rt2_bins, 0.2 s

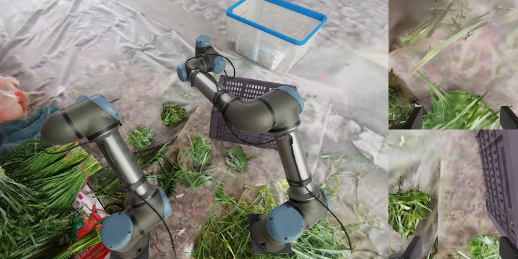R 759 -36 320, 1 2 -100, -46 -89 -2, 88. L 630 471 97, -2 -37 -93, 100 -4 0, 88. Camera -144 24 1237, 56 -1 -83, -4 -100 -1

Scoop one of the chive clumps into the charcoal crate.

0 123 157 109 129 128 103 0 128 128 128 128 128 128 0
